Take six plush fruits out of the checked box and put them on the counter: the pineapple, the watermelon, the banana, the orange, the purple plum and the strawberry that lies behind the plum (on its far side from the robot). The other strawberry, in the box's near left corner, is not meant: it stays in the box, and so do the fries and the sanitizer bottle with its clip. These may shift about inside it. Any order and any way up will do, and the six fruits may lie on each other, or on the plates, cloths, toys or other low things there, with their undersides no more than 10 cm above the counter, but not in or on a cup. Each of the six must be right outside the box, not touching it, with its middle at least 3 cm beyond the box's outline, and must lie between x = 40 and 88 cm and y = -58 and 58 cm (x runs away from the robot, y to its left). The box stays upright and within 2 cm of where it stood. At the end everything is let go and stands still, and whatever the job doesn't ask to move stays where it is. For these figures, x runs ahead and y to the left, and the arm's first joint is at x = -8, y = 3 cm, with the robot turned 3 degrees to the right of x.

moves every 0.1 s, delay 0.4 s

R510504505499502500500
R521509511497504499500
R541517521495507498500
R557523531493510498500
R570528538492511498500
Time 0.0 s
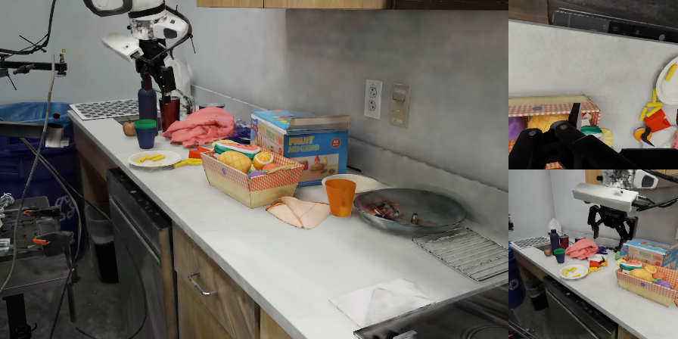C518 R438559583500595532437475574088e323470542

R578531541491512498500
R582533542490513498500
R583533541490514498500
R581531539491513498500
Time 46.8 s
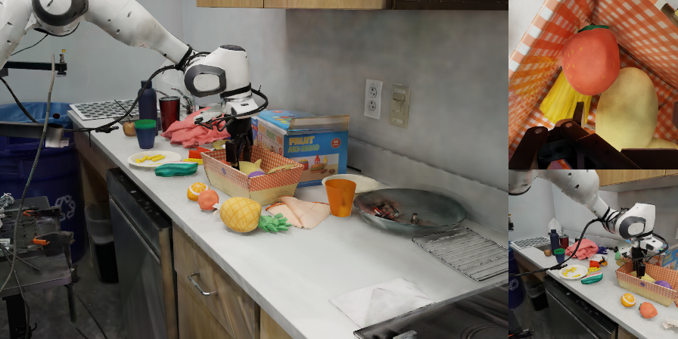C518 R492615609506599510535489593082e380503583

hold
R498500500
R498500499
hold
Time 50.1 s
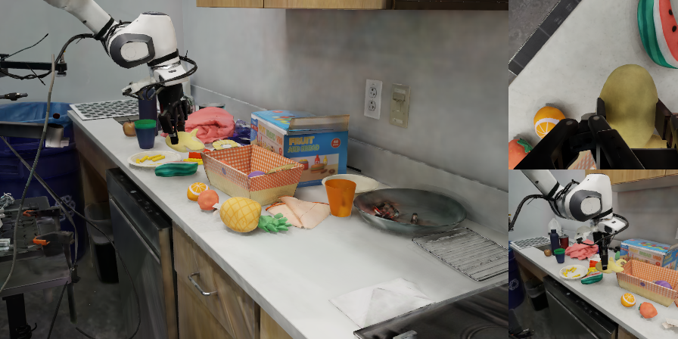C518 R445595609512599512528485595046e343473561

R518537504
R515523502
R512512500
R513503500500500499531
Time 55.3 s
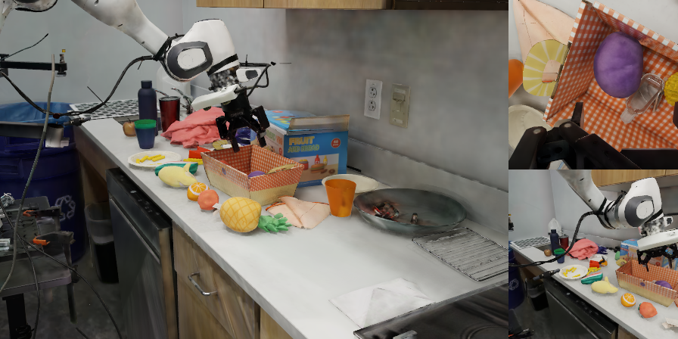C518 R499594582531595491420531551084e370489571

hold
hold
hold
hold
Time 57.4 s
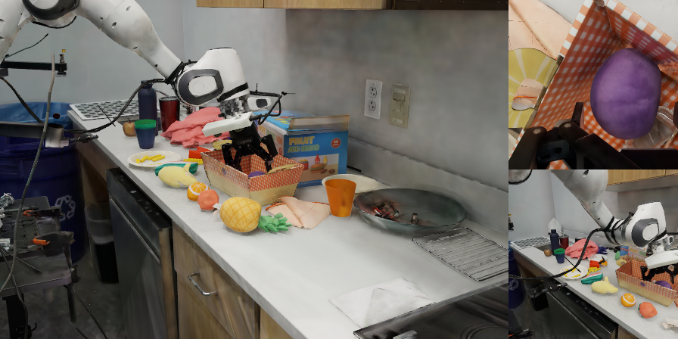C518 R502613578526596488413529540084e380498573

R500501501501500499460
R500501500501500499460
R499501500500500499460
R498502499500500500460
R498502499500500500460
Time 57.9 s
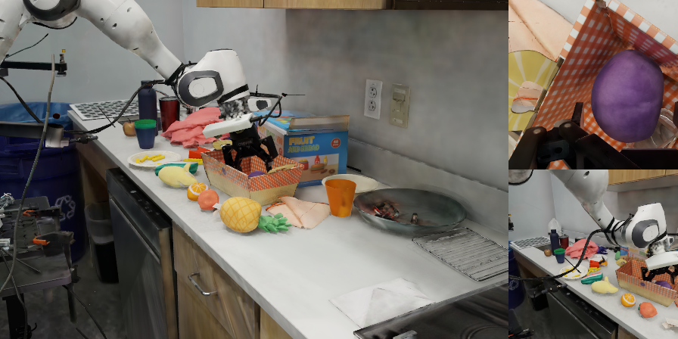C518 R503613578527596488413529540081e380499573

R498502499500500500460
R496489502501500500460
R494476504502500500460
R490455508504500500490
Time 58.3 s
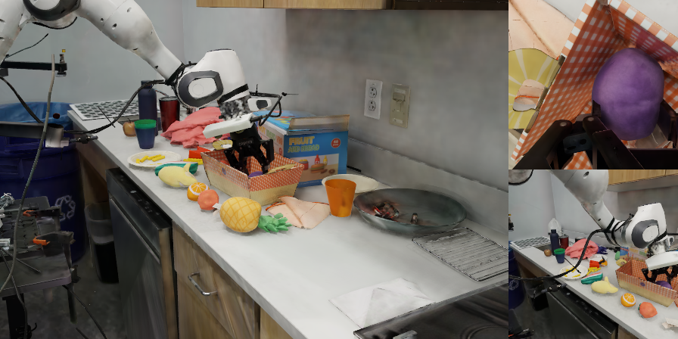C518 R503613578527596489413529540054e380499573

R485436512506499501490
R480426505507499502490
R477422496508500502490
R482441465507502502490
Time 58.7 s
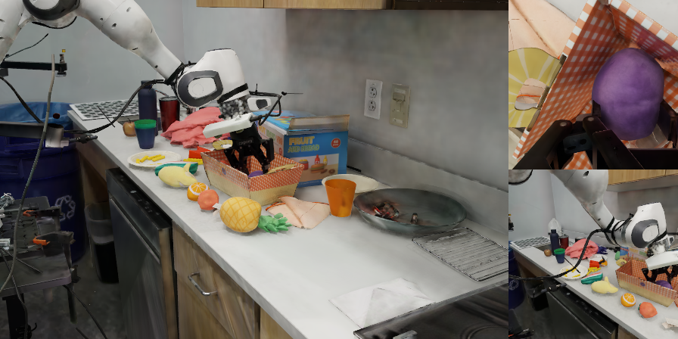C518 R504610578529595490414530540054e379497572

R488461438505503501490
R494482417504504501490
R498495409503505501490
R502499409503505501490
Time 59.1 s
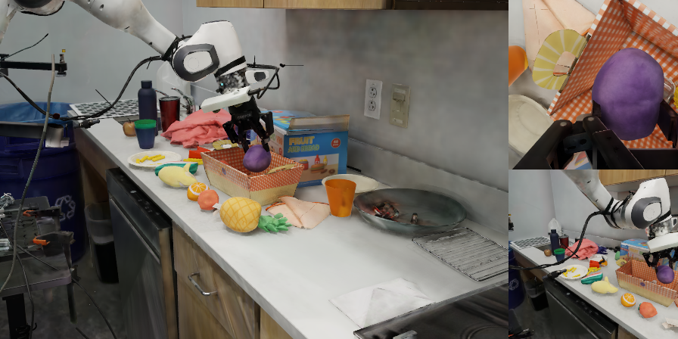C518 R503592579530595496414529542054e373490568

R505498413503505500490
R509497415503505499490
R513497416503505499490
R517499415503504499490
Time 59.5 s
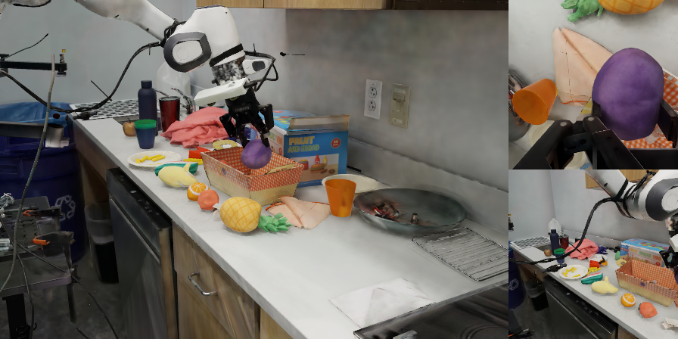C518 R503586555530595498416528547054e370486560

R520501415503504499490
R520518427503504499490
R521534440504504500490
R522553468504504500490
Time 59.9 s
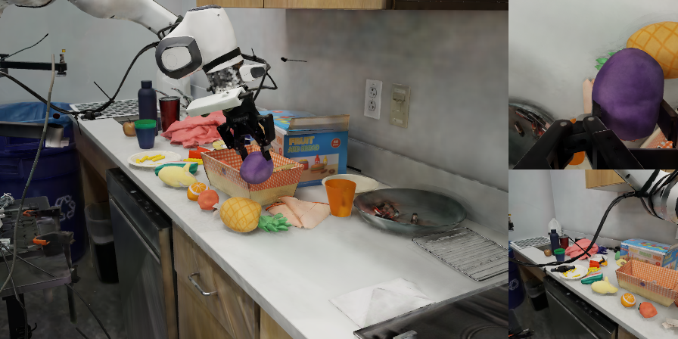C518 R503585524533595500420528553054e373488551

R524565489503504500490
R524563502502503499490
R523557506
R519544504
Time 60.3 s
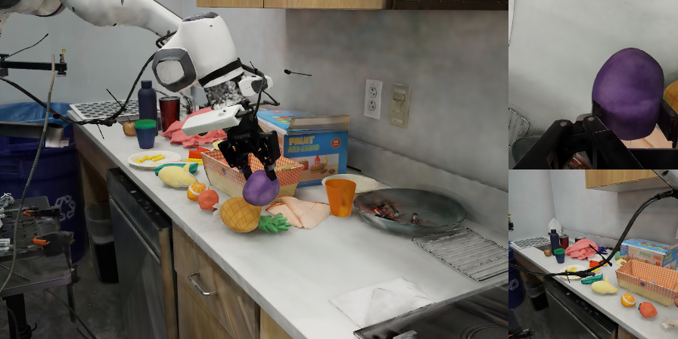C518 R505592502533594501423526559054e379493544

R515532500
R510517496
R505505495
R505501495501500498530
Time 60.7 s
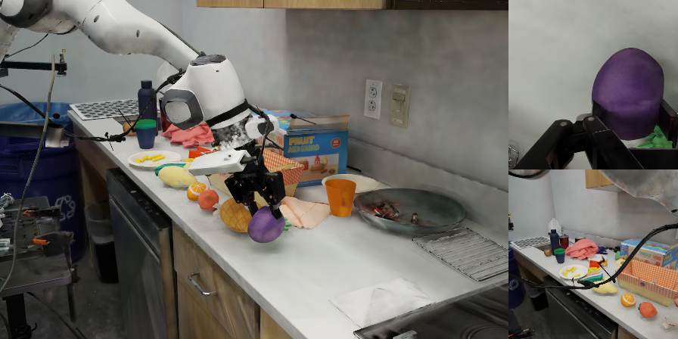C518 R508610503533594502425525561053e386501542

R505501495500500499530
R505501495500500499530
R505501498500500499522
R506501500500500499513
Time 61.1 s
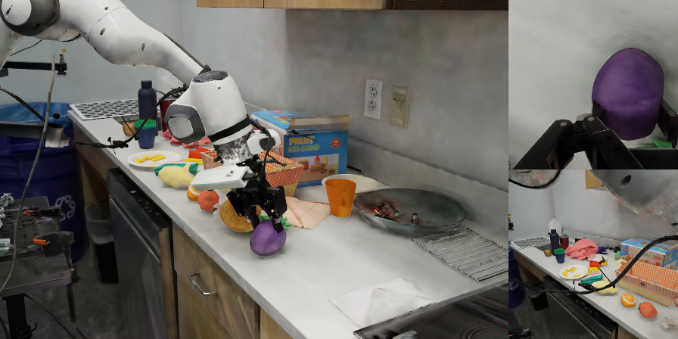C518 R508616503534594502425525561053e388505542

R506500501
R505500501
R504499500
R504499499
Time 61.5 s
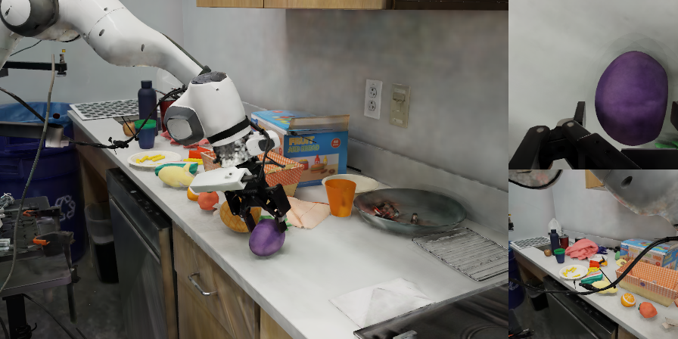C518 R508616502534594502426526562084e389505541

R503500499
hold
hold
hold
